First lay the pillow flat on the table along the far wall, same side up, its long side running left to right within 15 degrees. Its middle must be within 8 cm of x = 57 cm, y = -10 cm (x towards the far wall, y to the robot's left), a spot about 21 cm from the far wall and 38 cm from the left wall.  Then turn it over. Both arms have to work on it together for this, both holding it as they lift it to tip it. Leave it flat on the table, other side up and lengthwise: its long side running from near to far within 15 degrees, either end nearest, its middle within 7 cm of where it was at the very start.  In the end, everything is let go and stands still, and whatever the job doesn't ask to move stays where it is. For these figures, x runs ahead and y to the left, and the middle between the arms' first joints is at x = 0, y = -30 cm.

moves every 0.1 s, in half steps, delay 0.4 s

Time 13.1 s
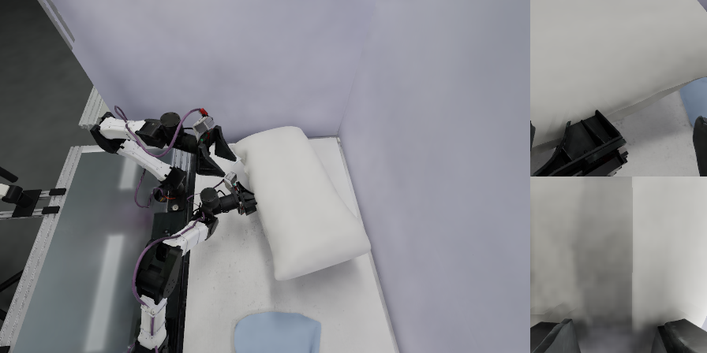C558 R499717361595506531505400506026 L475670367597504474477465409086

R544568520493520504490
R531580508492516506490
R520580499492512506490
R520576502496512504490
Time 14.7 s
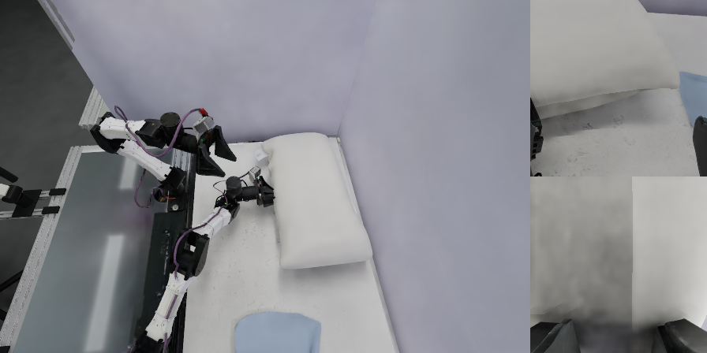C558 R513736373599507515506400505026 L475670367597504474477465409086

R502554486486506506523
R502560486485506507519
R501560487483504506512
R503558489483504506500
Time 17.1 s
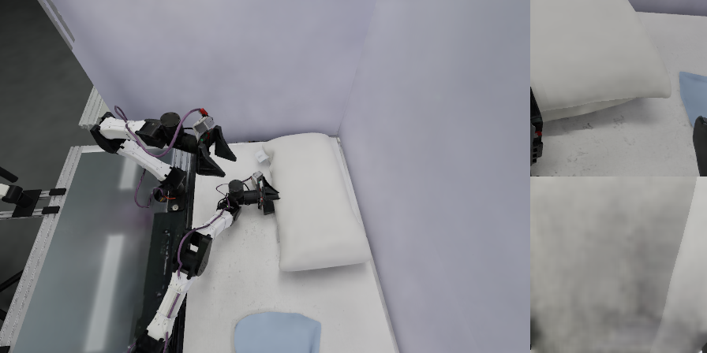C558 R514743371599509511508401508085 L475670367597504474478465409086

R500492500
R500496500
hold
hold
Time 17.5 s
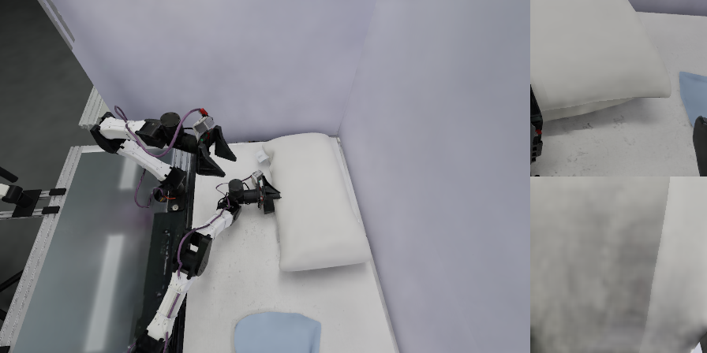C558 R514742371599508511507401507085 L475670367597504474478465409086

R483496492500494503500 L514512502493492504500
R467494485500486503500 L530522503485486507500
R447490466500476506500 L554546510472474512500
R435470455507470507500 L575564513461464515500
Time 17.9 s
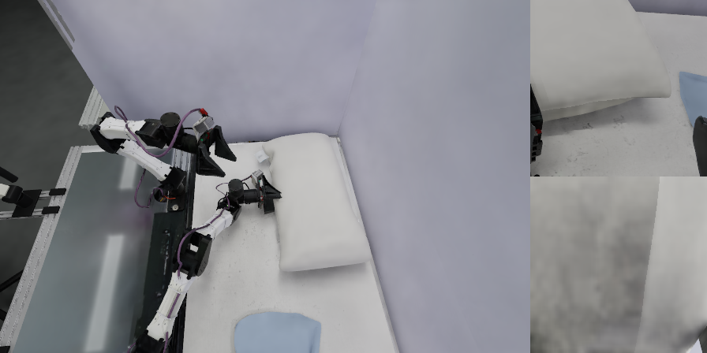C558 R514741371599508511507401507085 L475670367597504474478465409086

R435452435514460505500 L587580522449454516500
R438452422520454505500 L591580529442446511500
R454464404520450502500 L586578537436440503500
R469472393521452501500 L580576546435436496500
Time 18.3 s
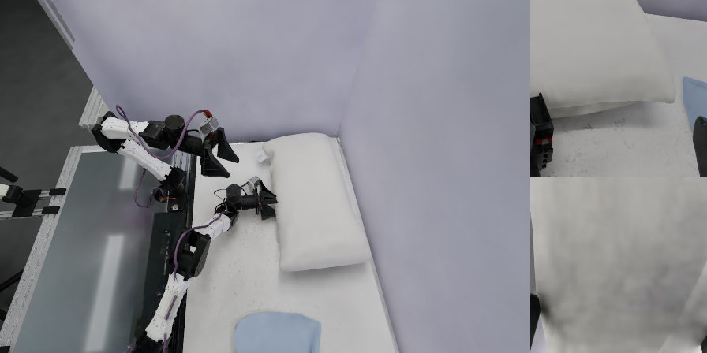C558 R510745364598513517511402515085 L481676369598509483488457410086

R488476384520456499500 L572572555435432488500
R500474381518458501500 L567574560436430483500
R506468395518460498500 L554576571436428478500
R505466411516460498500 L546574577437428473500
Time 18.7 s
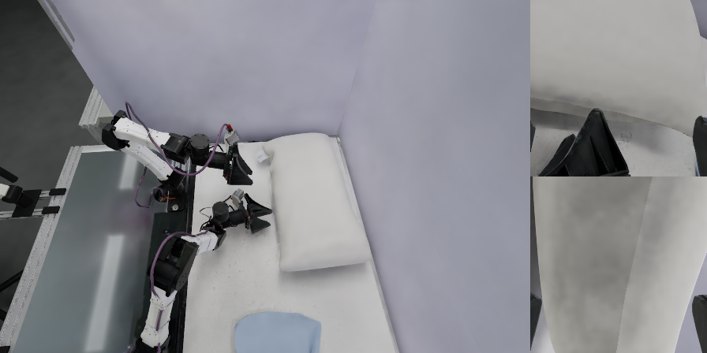C558 R500741349591517539512402515085 L494696374598521505517439423086

R502470436513466495500 L534572587440426465500
R499480452508470497500 L525570593442426462500
R491488480506476497500 L511570596445426456500
R484494496504482498500 L500564599449426452500
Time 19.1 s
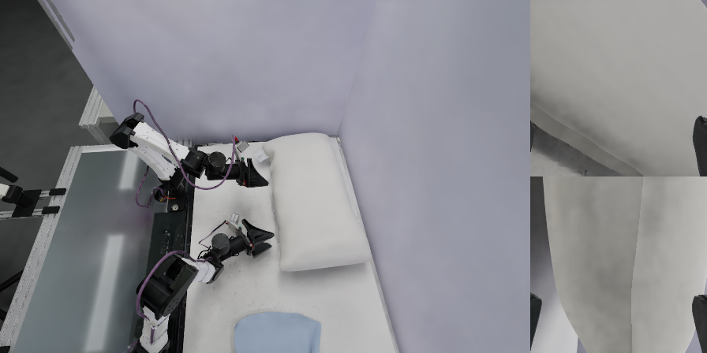C558 R504739327584516551512401511085 L502714383592525530538423449086

R483496506503488500500 L487552598455428449500
R484500502500492500500 L480544597459430447500
R487502499 L475524584468440450500
R489502497 L474514571475450454500
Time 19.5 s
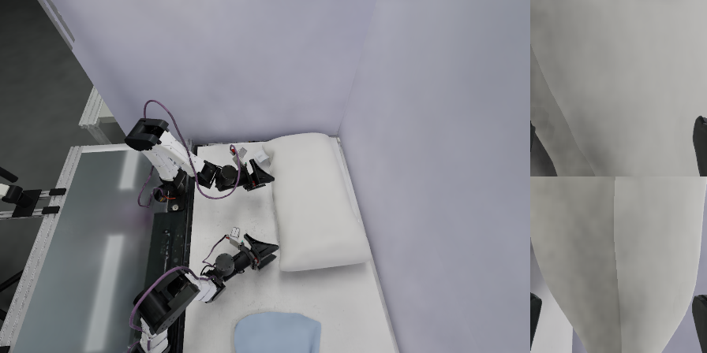C558 R506737320579514559511401509085 L504731396580526554542411482086

R490502496 L477500550483466465500
R494500497 L484492532489478476500
L488488519495486485500
L489494514497490492500
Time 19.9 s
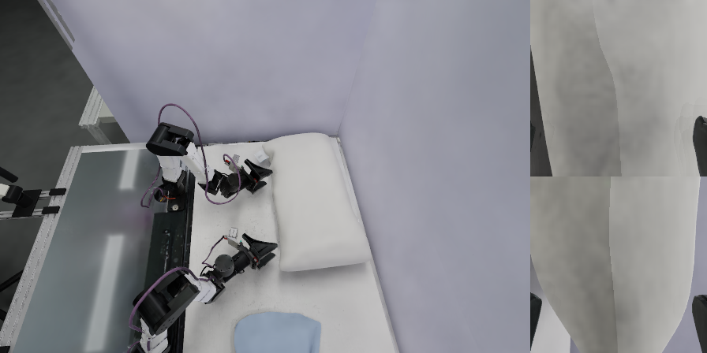C558 R505737321578514562510401509085 L501741408566523571527404506086

L489500512500492497500
L489504509
L490506507
L492506506
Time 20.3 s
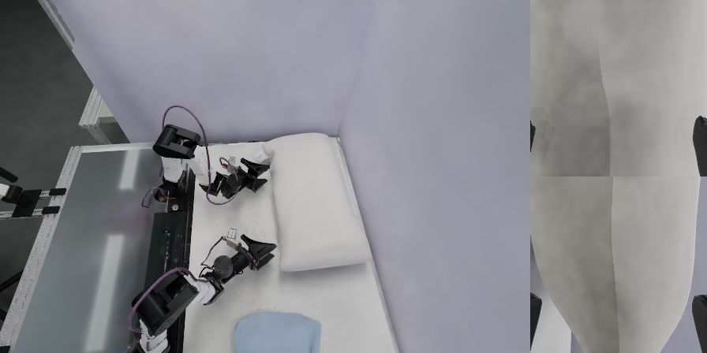C558 R504737320577514562510401509085 L500739411563520575516402512086

L497504503
L499504501
hold
hold
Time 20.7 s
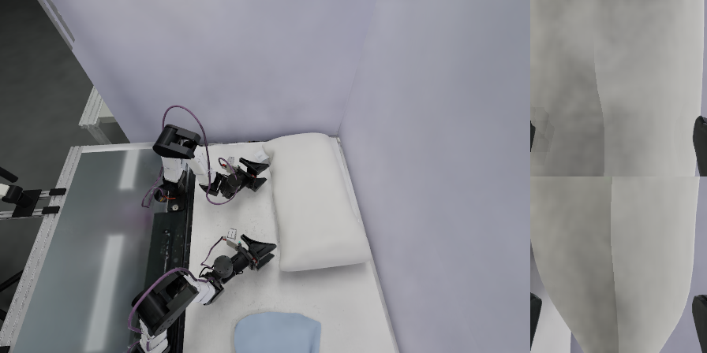C558 R504737320577513562510401509085 L498739412561519577515402513086

hold
R518502501 L517506502501502499500
R538506503 L533508503504502498500
R565508507 L560510504507502496500
R589516510 L583496499507504490500
R574532506 L579478492505506486500
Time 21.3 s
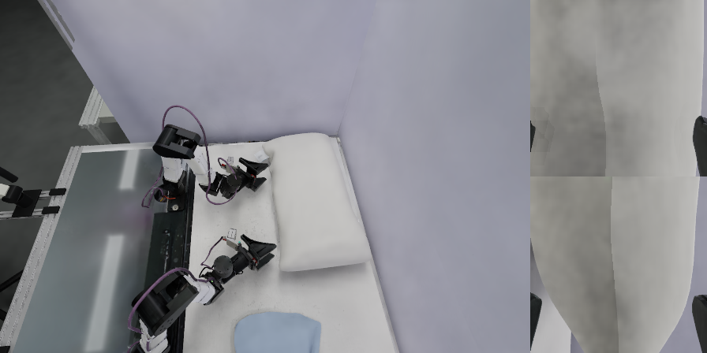C558 R504737320577514562510401509085 L498740412561519577515402512086

R560548507492498509500 L569472491504506484500
R547550509490496510500 L558474491504506487500
R537542513492496509460 L549478492504506490460
R526540508493498510460 L538480492503506491460
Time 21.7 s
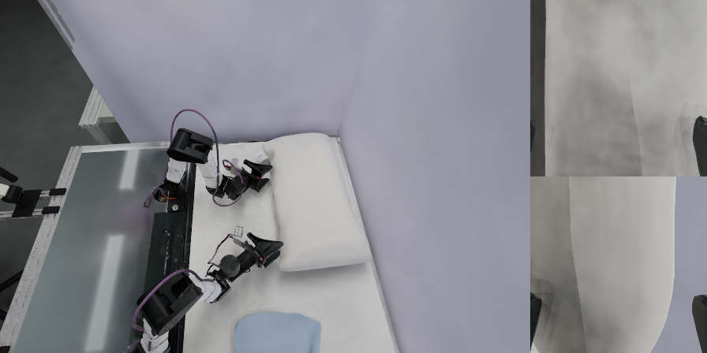C558 R515733321578507562506400504085 L505745414559518579516402510086

R516540501493500510460 L527478489503508494460
R511540500493500510460 L524478489501508493460
R511530500497500506460 L522480488501508496460
R513516501500500503471 L521488490501506499472
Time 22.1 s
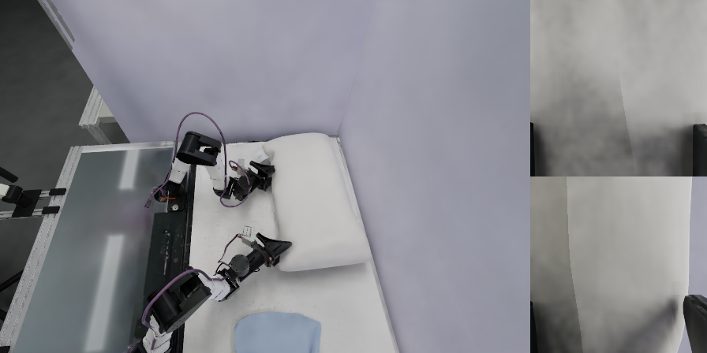C558 R519734322577509563506400506047 L509745415559515579513401508048

R513510501501500501478 L518492490501506501474
R510510501500500503480 L515492490501506501475
R506512500500500503480 L510496490501506501475
R501512499500500503480 L504498493
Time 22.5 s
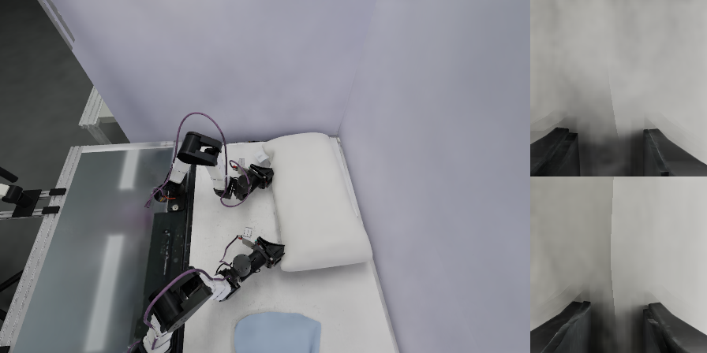C558 R519737322577513563509401509021 L510743415559513579510401508026

R500506500504500507490 L501472496507504504490
R500500503512498511490 L497446497513502507490
R499492507519498515490 L494418500520500511490
R499486510523496519490 L490398502524498515490
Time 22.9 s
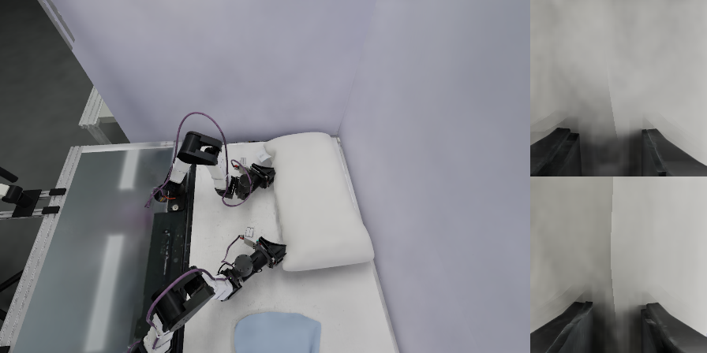C558 R520737322577512563509401508019 L512742415560513579510401508025

R495482514525496521490 L487390505526496516490
R493486510517496516490 L487418505520496511490
R492484512519496518490 L487418505520494511490
R489480512517496516490 L486420506520494511490
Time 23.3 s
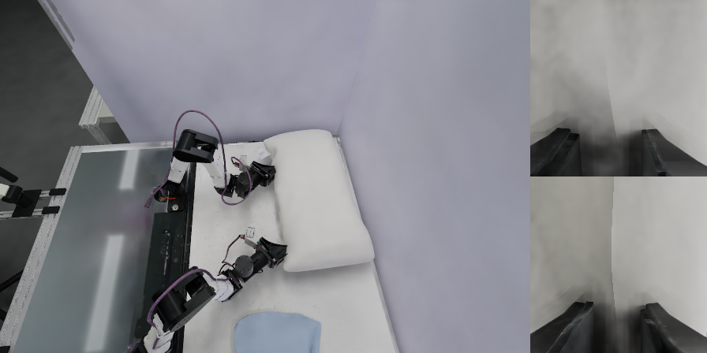C558 R521737322577510564512401501019 L512734415560510579515401501025

R489476514519496518490 L485412505520492511490
R488474513517496516490 L483416506520492511490
R489478512512496514490 L485438505513492507490
R488478510510496510490 L486446506510492504490
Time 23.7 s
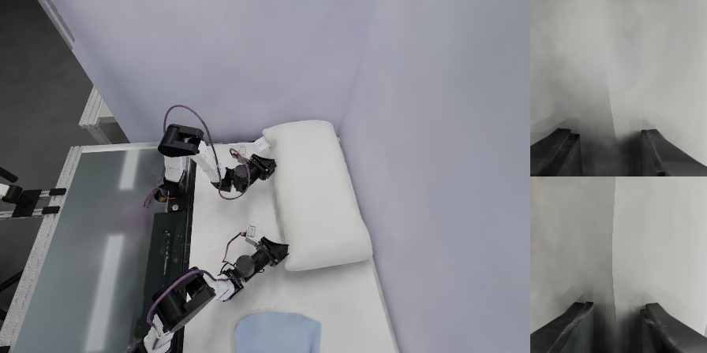C558 R522736323576508565517402492019 L512723415561506579521403491025

R489476512509498508490 L486450506509492503490
R489476512509498508490 L485450507509492503490
R489476512507498507490 L483452506509490503490
R488474510507498507490 L483454506507490501490
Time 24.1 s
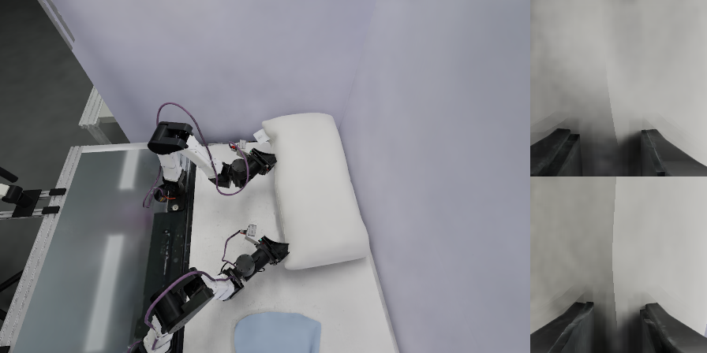C558 R521735324574507566523404485019 L512715414561503579526405483025

R489474509506498505490 L483456506506490500490
R488474510506498505490 L485458507506490500490
R488472510506498505490 L485456507506490500490
R488472510504498504490 L483460509504492498490
